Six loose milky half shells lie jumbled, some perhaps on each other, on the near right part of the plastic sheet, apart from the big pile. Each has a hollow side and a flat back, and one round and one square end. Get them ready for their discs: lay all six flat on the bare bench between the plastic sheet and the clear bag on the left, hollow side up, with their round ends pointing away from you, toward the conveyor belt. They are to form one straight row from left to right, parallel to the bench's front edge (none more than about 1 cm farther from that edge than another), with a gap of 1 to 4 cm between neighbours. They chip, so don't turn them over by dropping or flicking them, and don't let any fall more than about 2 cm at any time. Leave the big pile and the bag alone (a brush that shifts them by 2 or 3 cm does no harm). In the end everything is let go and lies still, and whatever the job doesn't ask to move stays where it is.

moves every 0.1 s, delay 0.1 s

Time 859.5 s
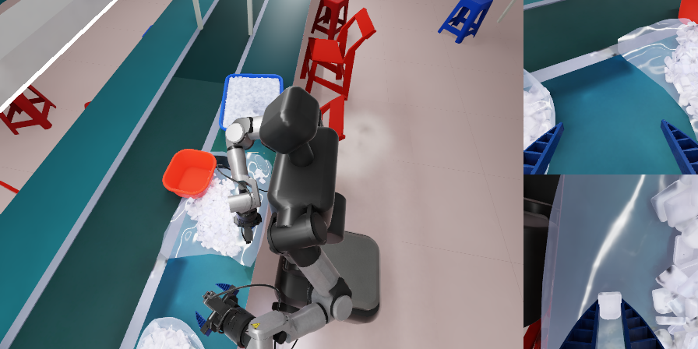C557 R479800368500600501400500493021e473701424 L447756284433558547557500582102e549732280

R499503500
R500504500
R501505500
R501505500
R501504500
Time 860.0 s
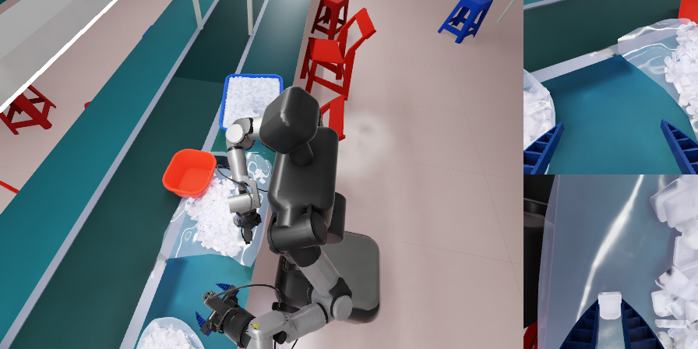C557 R478802368500600501400500493021e473702424 L447756284433558547557500582102e549732280

R501504499
R501504499
R501505500
R501505500
R501505500
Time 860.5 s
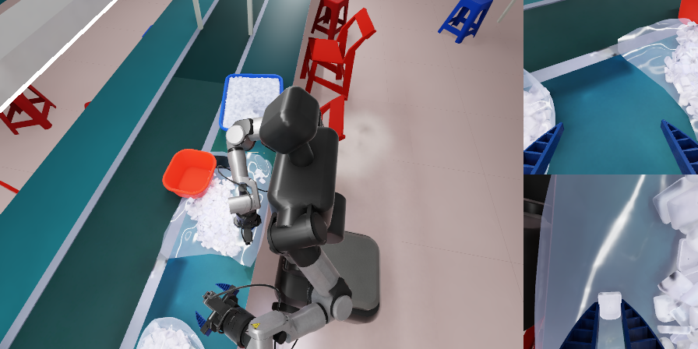C557 R478803368500600501400500493021e474703424 L447756284433558547557500582102e549732280

R500500500
R500500500
R500499500
R500498501
hold
hold
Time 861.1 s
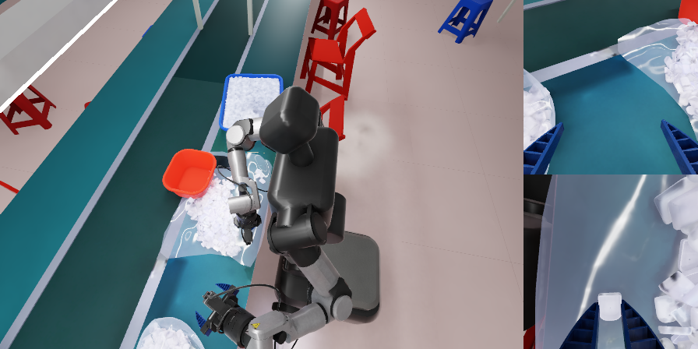C557 R478803368500600501400500493021e474703424 L447756284433558547557500582102e549732280

hold
hold
R500499500500500500514 L500500501500500500460
R500499500500500500512 L500501501500500500460
R500496500500500500507 L503504507497502501460e512488495
R500493500 L505507514494504501474e517485496
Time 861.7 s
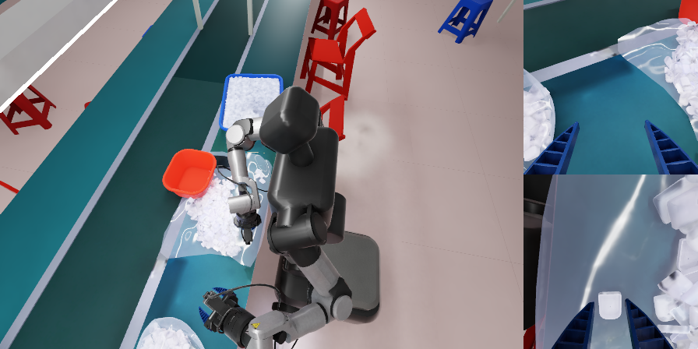C557 R478803368500600501400500493032e473702424 L446756284433557546557501582063e550732280

R500488502 L511513523489508500487
R501486505500499500500 L512515528485511502500
R502487512500497500500 L513518534481515503500
R504488517500496500500e496482513 L514521537477518503500e511491501
R505491523500494501500e497482517 L508527531476522502500e501492491
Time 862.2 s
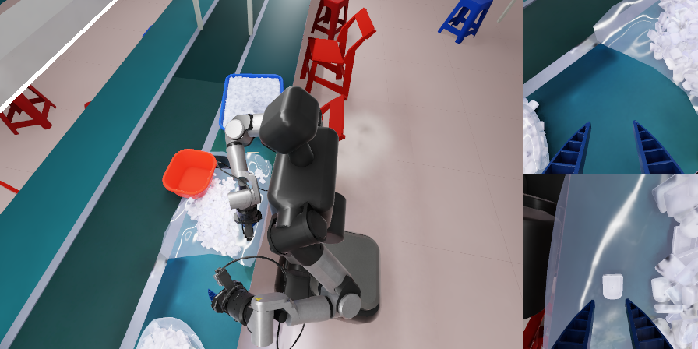C557 R479797371501600500400501491032e472698428 L451763297439568541571525566044e556729282

R505494526501493501500 L505535523475525501500
R507498530501492500500 L497536523476526501500
R507499531500491500500 L495536527477527501500
R509500536500489500500 L494532534479528501500
R510500538500488500500 L497530540480528499500
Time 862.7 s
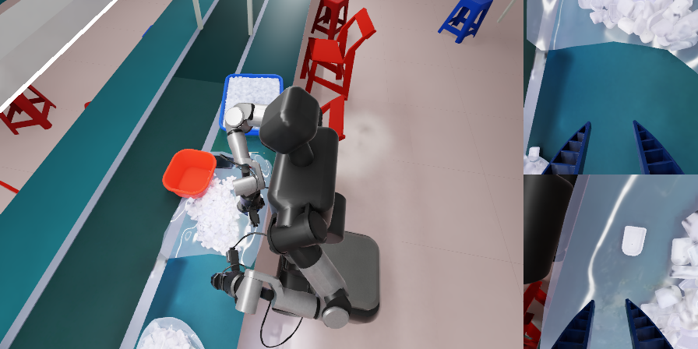C557 R482795385499600501403500476032e473692440 L452781309454583531589545510044e547730277

R512500541500487499500e514501541 L500523546481529499500e448511486
R512500541500486499500e519504544 L504517550483529498500e441509488
R514502541500487499500 L513510550483530497500
R513501541501486499500 L517504550484530497500
R513501541501487499500e529501542 L524498547486531497500e391469483
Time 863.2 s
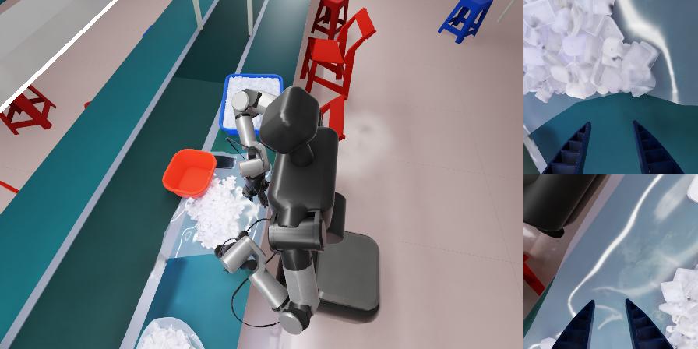C557 R487794406499600500413499451032e481690460 L455792332472594519580534451044e519735274

R511500540500488500500e536504545 L529494539485533497500e372447495
R514502536500491499500 L534496529484536495500e379443523
R512501533500492499500 L535497526484538495500e399451549
R511501530500494499500e534498528 L524505528486535495500e430473560
R509501528500495499500e536502527 L513511534490531495500
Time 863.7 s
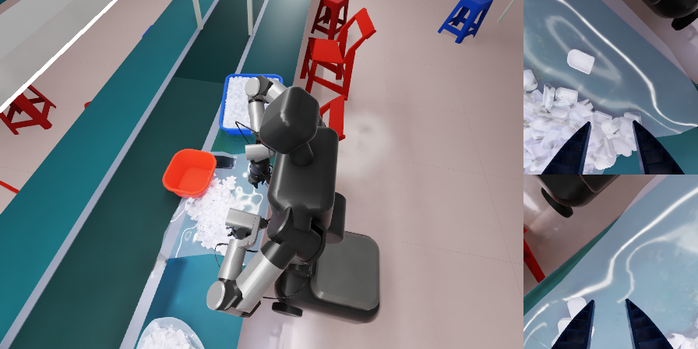C557 R491794425499600501426500433032e495687477 L472791351490599508541511409044e470718281

R509501521500497499500 L509513533494522496500
R506500517500498500500 L509512529495516496500
R506501512e520500511 L508509521497511497500e485492535
R505501510500499499500e518503509 L504506516498506498500e485485527
R504501505 L499503506498504500500
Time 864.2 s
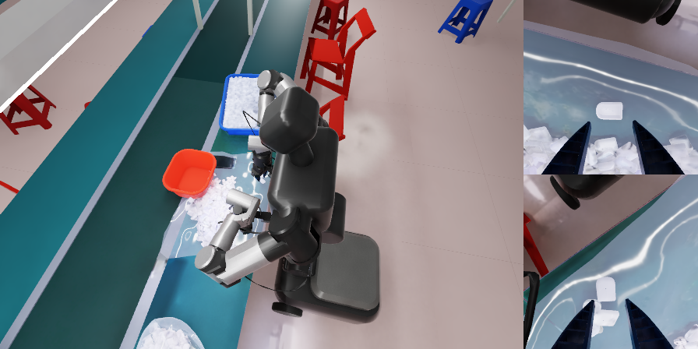C557 R493794434499600501430500429032e507686485 L477796365500600501510501400044e458717303

R501501502 L499501502
hold
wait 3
L500502500
R501502499 L500503500
R501502499 L501504499e493488504
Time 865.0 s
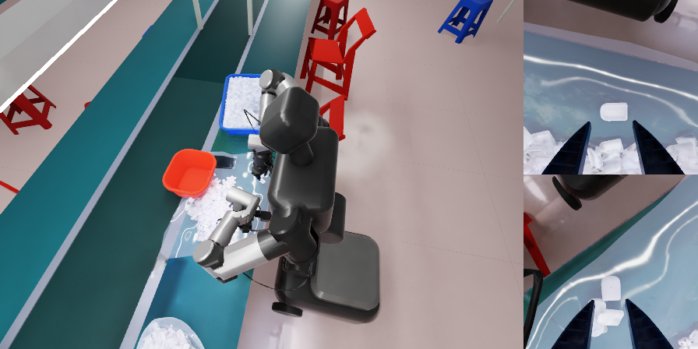C557 R494795435500600501430500429032e509687487 L477797367499600500506500400044e456715307

R500502500 L502504499e491484506
R500502500e505505502 L498503498
R500502500e505506502 L498503498
R501502500 L500504499e494488505
R500502501 L500504499e493485507
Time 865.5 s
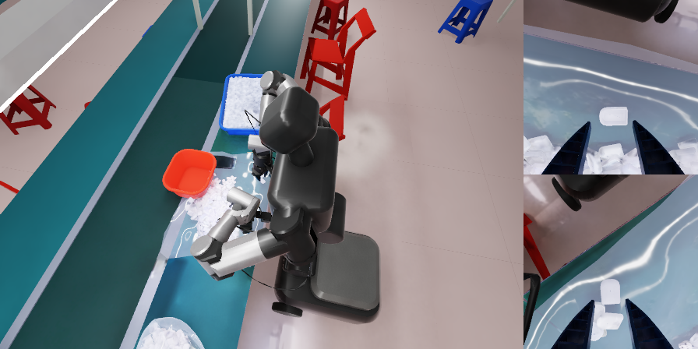C557 R494796435500600500430500429032e510689487 L478799367500600500507500400044e454711309

R500502500 L498503498
R500502500 L500504499
R500502501 L500503500501500500500
R500503501 L501503499e496491505
R500503500500499500500 L501504498e496490507
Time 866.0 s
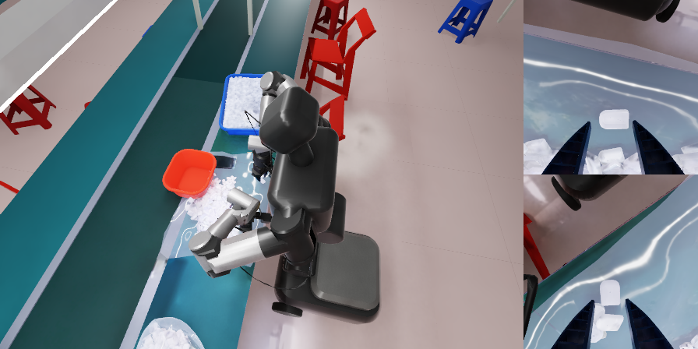C557 R494797435500600500430500429032e510689487 L477801367500600501507501400044e453708311

R501503500 L499503499
R501504500 L500504500
R501504500 L500504500
R501503500 L501504499
R500503500 L502502499
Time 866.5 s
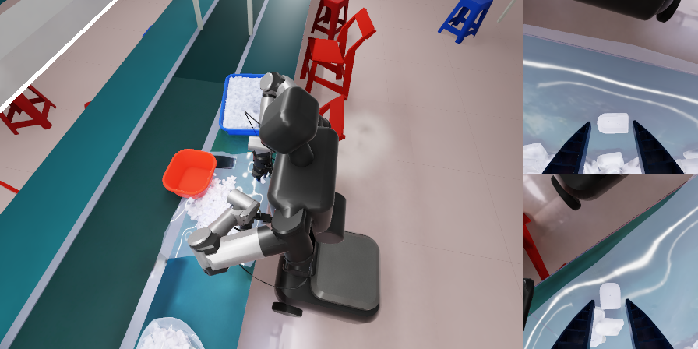C557 R494798435500600500431500428032e510690486 L477803366499600501506501400044e452706312

R500504499
R501504500
R501504500
R501504500500499500500
R501504500e504505501
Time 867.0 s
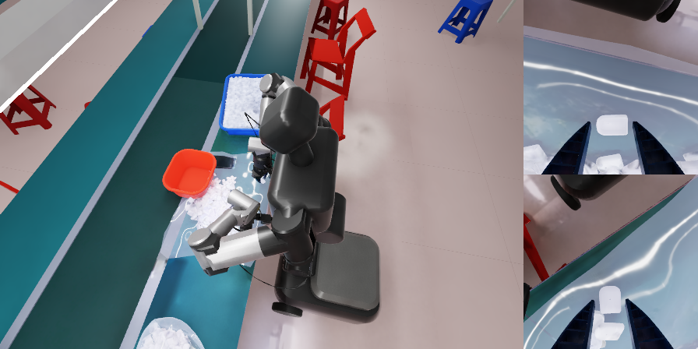C557 R494800435500600500431500428032e509692486 L477803366499600500506501400044e452706312

R501504500e504505501 Le499496503
R500503500 Le498496504
R500502501
R500502501
R500500500
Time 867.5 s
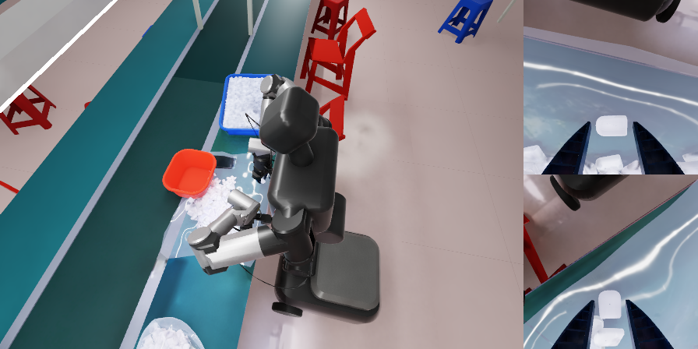C557 R494801434500600500431500427032e510693486 L477803366499600500506500400044e452706313

hold
R500499500
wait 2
R500500500500500500484 L500500500500500500481
R500500500500500500484 L500500500500500500481
R500499500500500500491 L500500500500500500490
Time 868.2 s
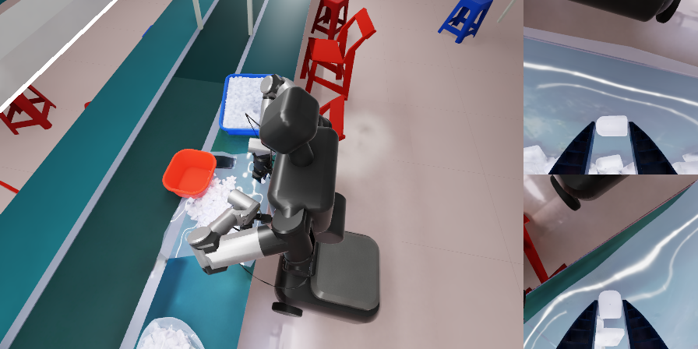C557 R494801434500600500431500427023e510693486 L477803366499600500506500400032e452705313

R500499500500500500495 L500500500500500500495
L500500500500500500495
L500500500500500500495
R499493501500500500506 L500495500500500500505
R499486501 L500489500
R499484500 L498487500
R499484500 L497488501
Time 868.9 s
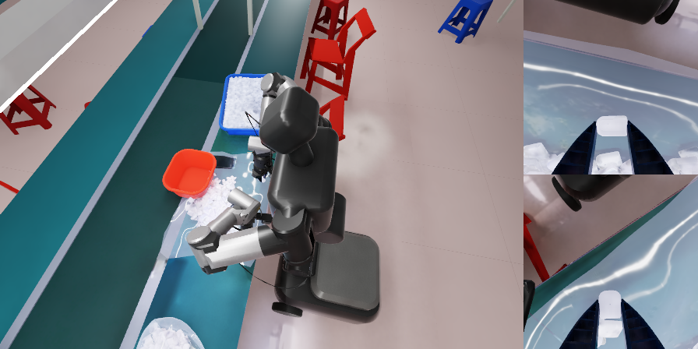C557 R495797434500600500431500428021e511691487 L478801366500600500506500400030e451704313

R499491500 L497493501
R498497500 L498497501
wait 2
L498499500
L498499500
hold
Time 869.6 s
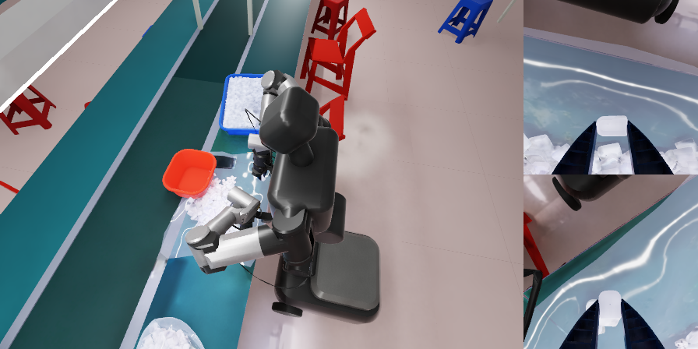C557 R494794434500600500431500427021e511688487 L478798366500600500506500400030e451702312

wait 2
R497496496498502501500 L497494494500498500500
R494492492495504501500 L495488488500496500500
R491488486491507501500 L490490474500492500500
R488485484488510502500 L486494463500490500500
R484483481484513502500 L483499451500485500500
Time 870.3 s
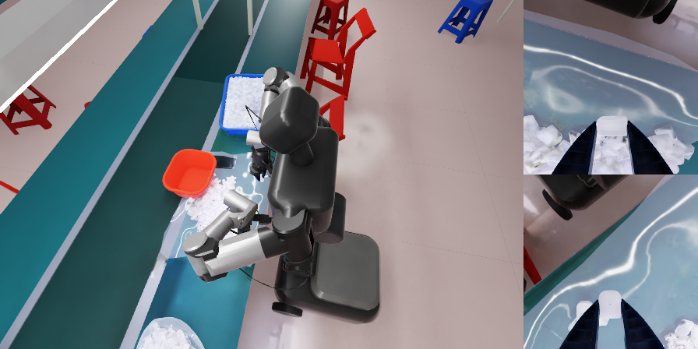C557 R492790430499600490426492433021e514685489 L474794359499600501514501401030e452698303

R484482480481516501500 L483501444499481499500
R483484481479518500500 L482502439499478499500
R483486481478518499500 L481501439500476499500e533485441
R483488483477517497500 L482502438499474499500e537485447
R484489483477517495500 L481502440499473500500
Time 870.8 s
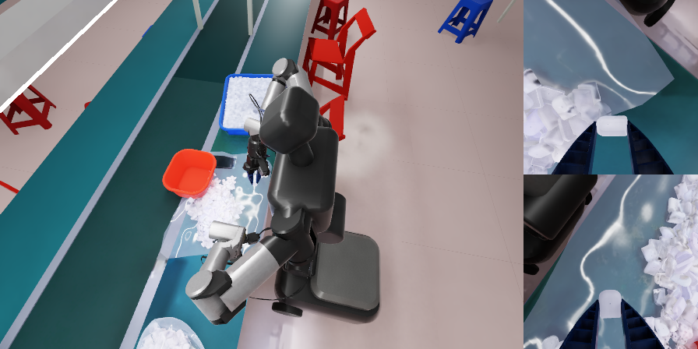C557 R484781417492588454410473465021e523679492 L464794330499600500550501413030e463689275

R483492484477517494500 L480501440500473500500
R485492482476515493500e511523502 L480501439500473500500
R483493480475515491500e513535501 L480501440499474500500
R483493479473515489500 L481501442499475499500
R484494480474513488500 L482501445499478500500
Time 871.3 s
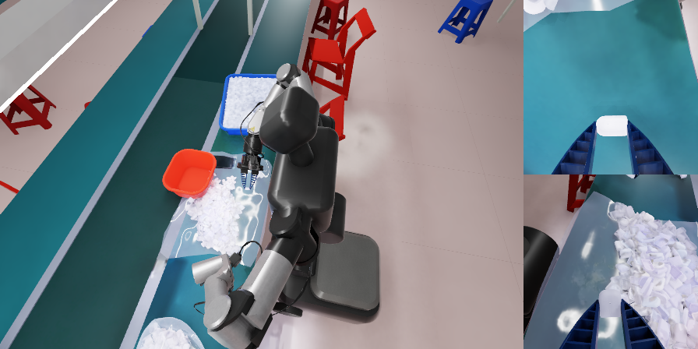C557 R476774406485561422402478501021e527688492 L453794300500600500584500446030e478679260

R485495480475511488500 L483501447499481500500
R483494477475508488500 L486502453499484499500
R483494476475507487500 L486503456499486500500e509502495
R482494476478505488500 L489507464500490500500e506506496
R483495476480504489500 L491511468500491500500
